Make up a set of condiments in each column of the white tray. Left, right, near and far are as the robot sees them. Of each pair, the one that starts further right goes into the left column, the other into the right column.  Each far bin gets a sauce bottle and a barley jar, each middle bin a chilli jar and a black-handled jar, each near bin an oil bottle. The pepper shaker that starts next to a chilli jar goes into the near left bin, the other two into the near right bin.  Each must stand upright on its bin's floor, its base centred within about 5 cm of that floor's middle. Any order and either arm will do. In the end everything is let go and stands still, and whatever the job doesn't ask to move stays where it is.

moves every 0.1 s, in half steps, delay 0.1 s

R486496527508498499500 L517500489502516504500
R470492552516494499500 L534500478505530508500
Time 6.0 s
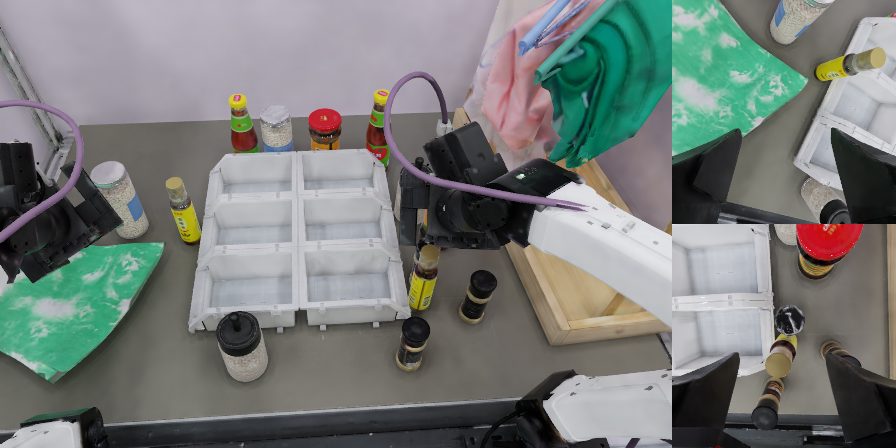C550 R538651374492577564600509501088 L411646369482569570581470550087

R470490554516494499500 L534500478505530510500
R459480571524494500500 L542494475507536511500
R452468581530494502500 L544492475509538513500
R443462596534492502500 L550498467507542515500
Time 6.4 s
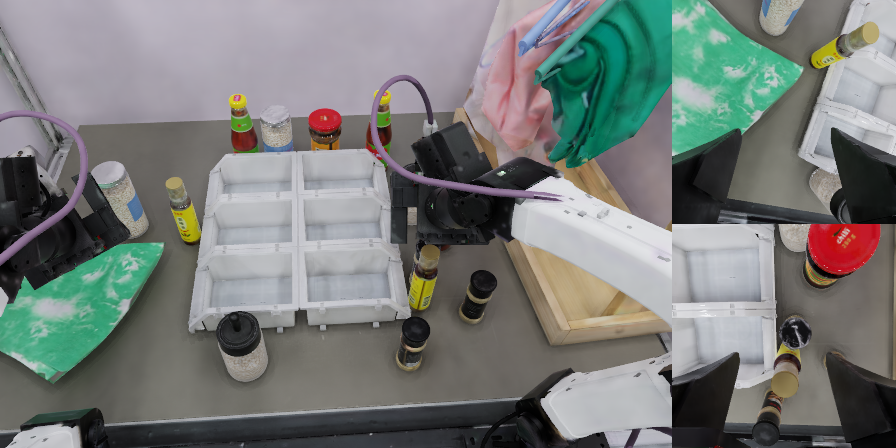C550 R535655379492576564600506505088 L415646365489567574588472539087

R437456604538492505500 L553498464507544517500
R434448608540490505500 L552496466505546516500
R432446608542490505500 L550500465505544516500
R432444610542490505500 L551504463503544518500
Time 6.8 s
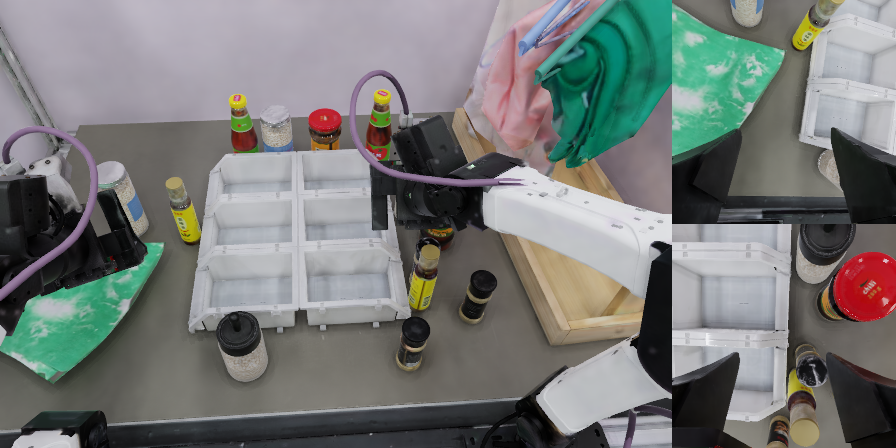C550 R528656390490571570599505510088 L423645360500563578596478519087

R434446610542490505500 L553504464501544518500
R438446610540490507500 L551504463501544518500
R440444610540492507500 L547502463501542518500
R442442610540492507500 L545502463501540518500
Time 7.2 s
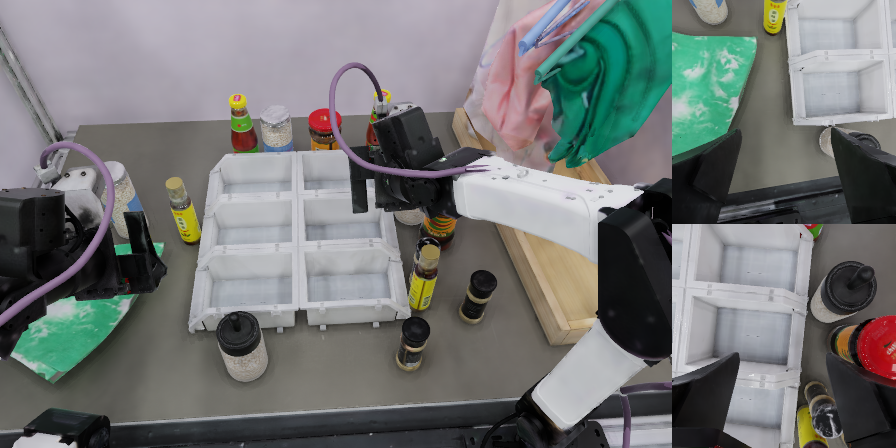C550 R520656402486564576599502517088 L431646354513562577599484496087

R442442610539490509500 L545502463501540518500
R444444610539490509500 L543502463499540518500
R444444610539488509500 L541500465501538518500
R448444611537488511500 L542496467501538516500
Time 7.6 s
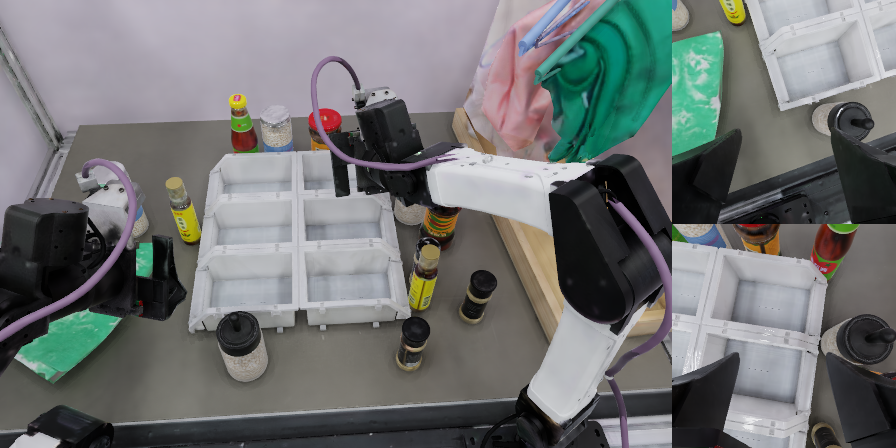C550 R513656414482555581597500522088 L440647348526565572596491474087

R448442611537488511500 L544492469501538514500
R448442609537488513500 L548490471501538512500
R446442609537488513500 L552486475501540512500
R451444601535490512500 L553484482503538510500
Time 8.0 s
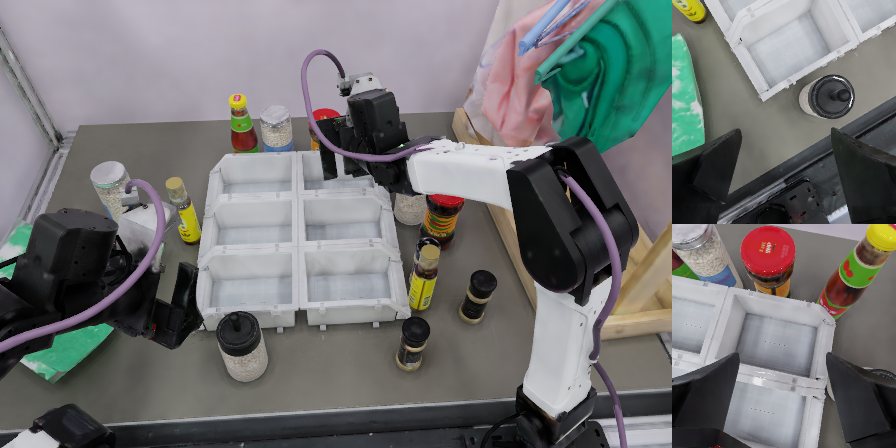C550 R507656428477547585596499527088 L448649342536569563588496454087

R458444593533492514500 L551480489506532506500
R464444580531494514500 L542478495506526502500
R474442560527494512500 L530474504508516501500
R478442553525496512500 L528470508510514497500
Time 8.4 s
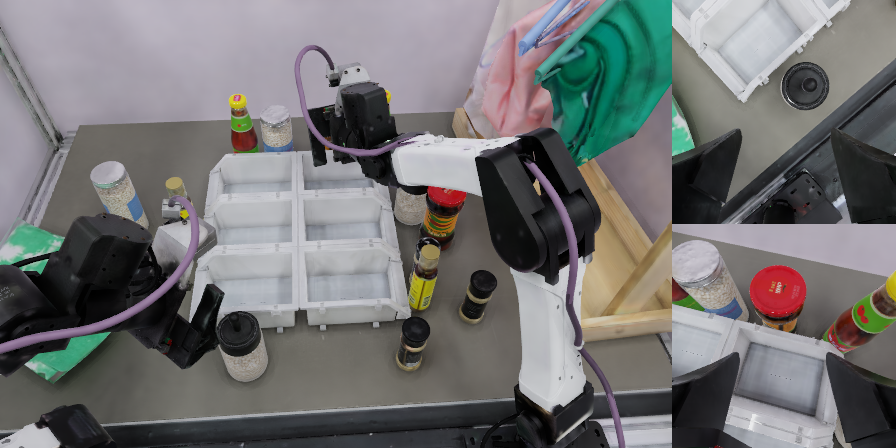C550 R502657438472540587595499531088 L454651338543573554579499439087

R481444549523496512500 L530470508510514497500
R480444551523496512500 L532470508510514495500
R483450547521498509500 L531470512510514495500
R485454543519498509500 L531468514511512493500
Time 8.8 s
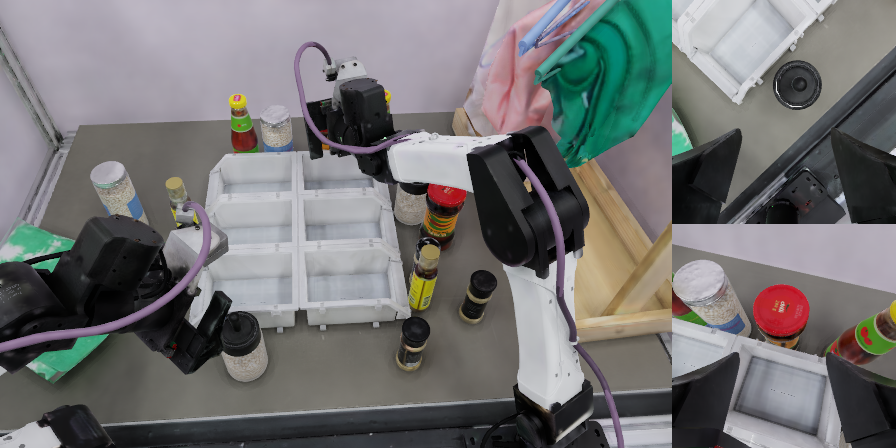C550 R500656442470536588595499532088 L456652336544574551576500435087

R485452541519498509500 L533466514511512491500
R485450541519498509500 L535464510511514491500
R487450541519498509500 L535464510511514491500
R490452535519498509500 L531464510511510489500
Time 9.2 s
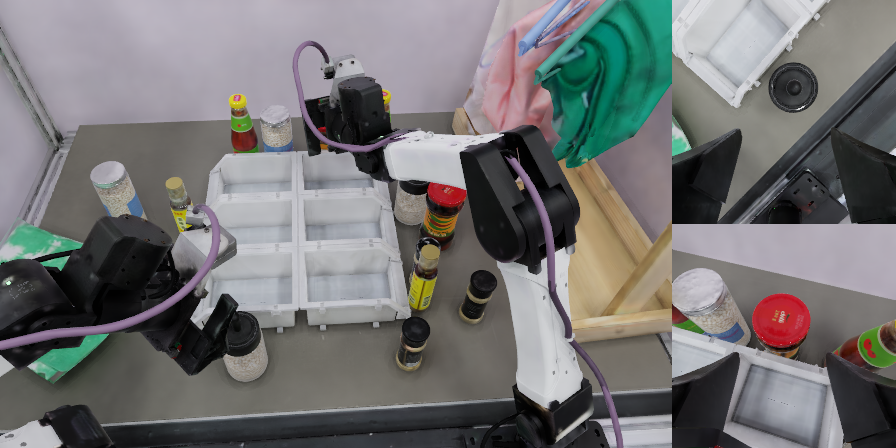C550 R498656446470534589594499533088 L458653336545575549573501432087

R492452528517500509500 L527464512511508489500
R492454524515500509500 L523464514511506489500
R493454522516500507500 L521464511509506489500
R493454522516500507500 L521464511509504489500
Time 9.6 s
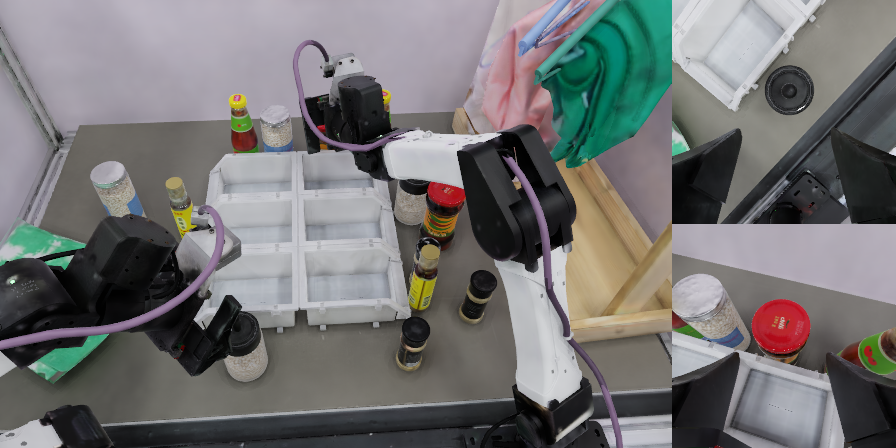C550 R498656447469533589594499533088 L459652336546575548572501430087

R493454522516500507500 L521464511509504489500
R493456520514500507500 L517468511509504491500
R497470514510500507500 L514480507506504494500
R499486508 L506492502
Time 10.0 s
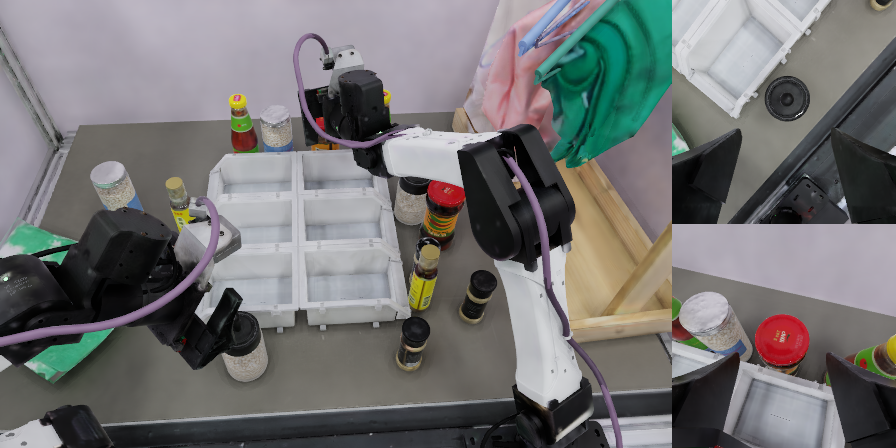C550 R497651449468527591594499533088 L461649338549571550571501429087

hold
R500508498
R498508498
R498506496
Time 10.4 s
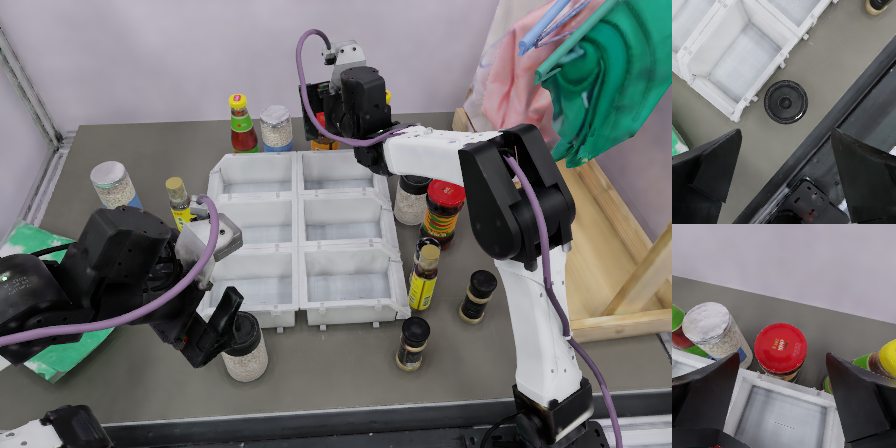C550 R497649450468525591594500533088 L462648338551570550570501428087

R500506496
R498504496
R500504498
R500504498
R500504498
R500504498
R500504498
R500504498
R500504498
R500504498
R500504498
R502504498
R495520508
R493536518
R491536519
R488532523
R488510525
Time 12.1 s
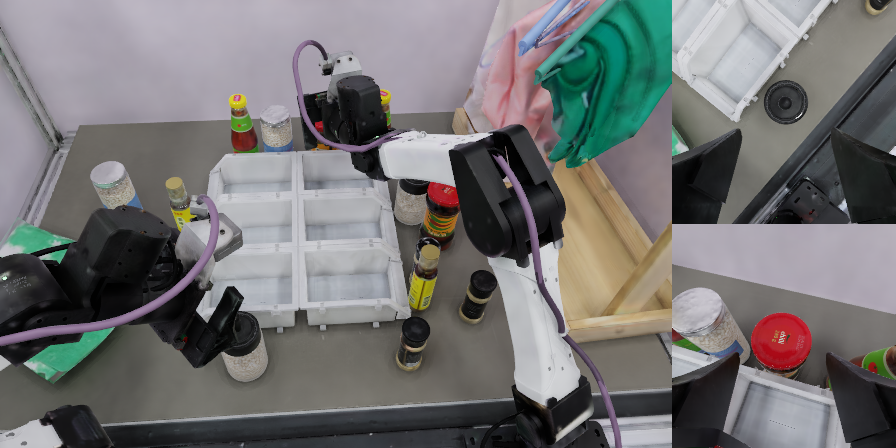C550 R497657451468529590594499533088 L462648338551570550570501428087

R488494529510500505500
R490486527510500505500
R492486526510500505500
R494488524510500505500
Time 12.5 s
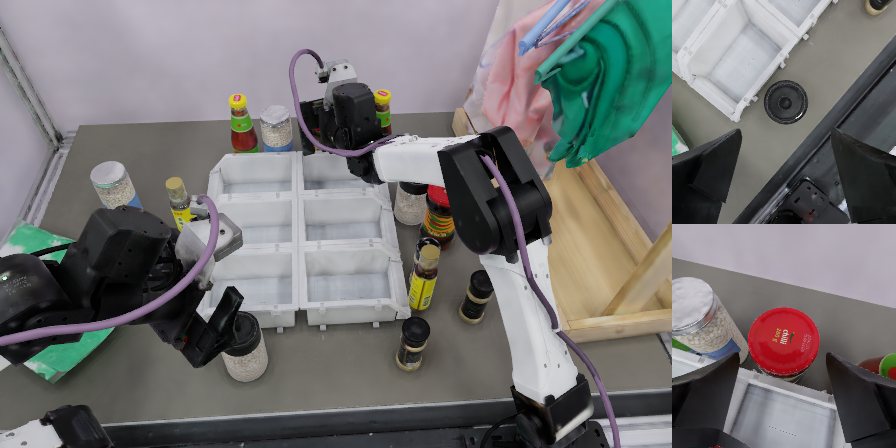C550 R495662453468530590594499534088 L462648338551570550570501428087

R494488524510500505500
R494488524510500505500
R494490524508500505500
R495484522510500505500
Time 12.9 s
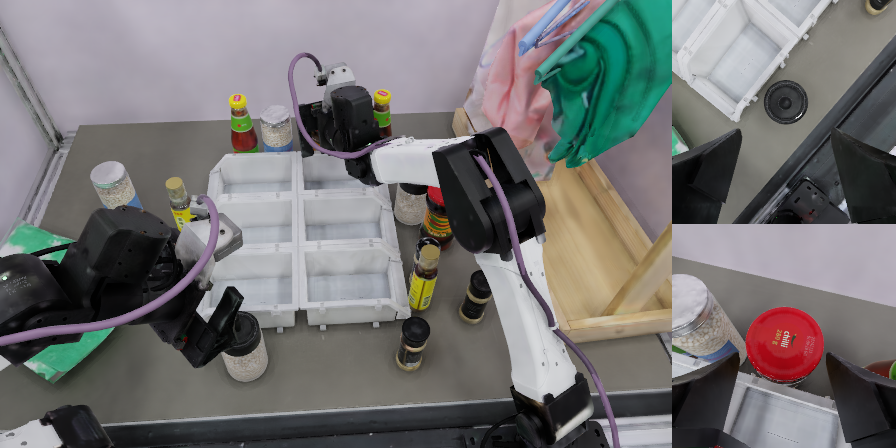C550 R495664454468531590594499534088 L462648338551570550570501428087

R497478518510500505500
R499476514510500505500
R499474514510500505500
R499474514510500505500
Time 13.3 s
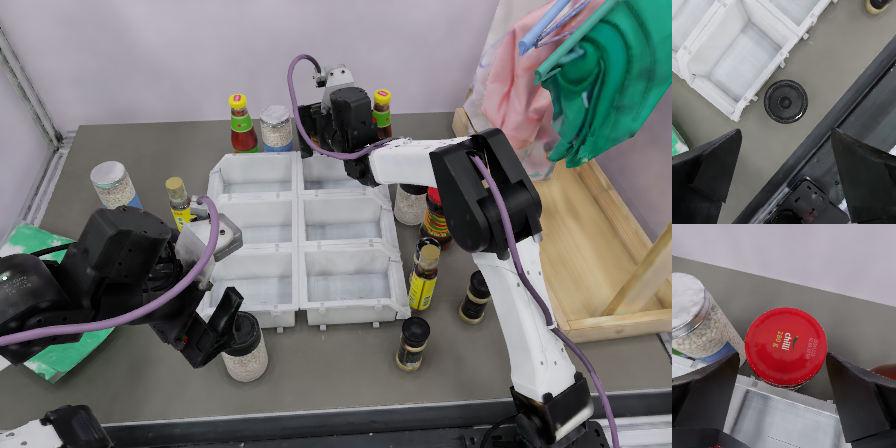C550 R494665455468530590594499534088 L462648338550570550570501428087

R499474514508500505500
R499478512508500505500
R499482508506500502500
R500492504
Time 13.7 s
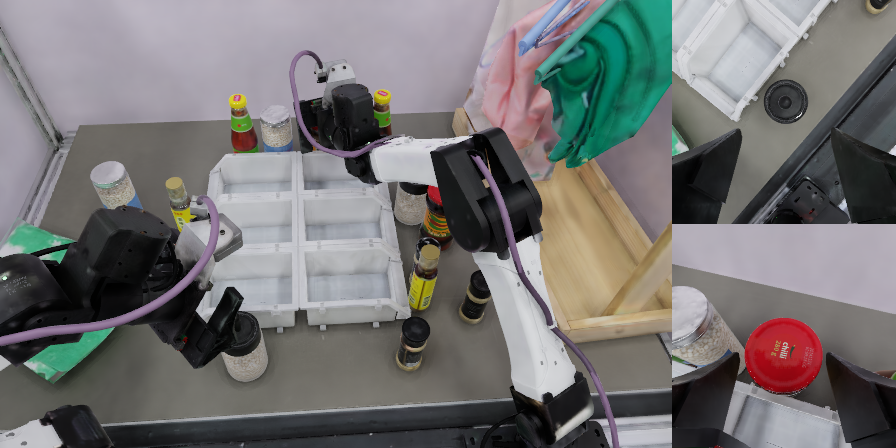C550 R494662456467527591594500534088 L462648338550570550570501428087

hold
hold
hold
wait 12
R500502498500500500460
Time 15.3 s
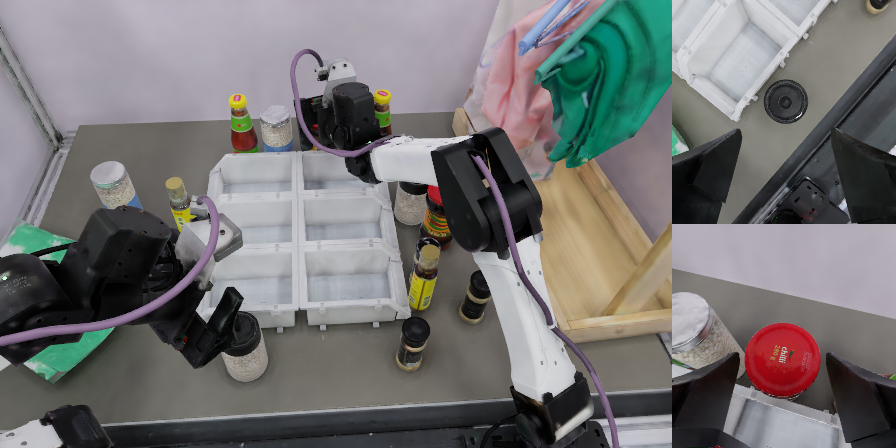C550 R494662457467526591594500534088 L462648338550570550570501428087

R500502498500500500460
R500502498500500500460
R500502498498500500460
R500502498498500500460
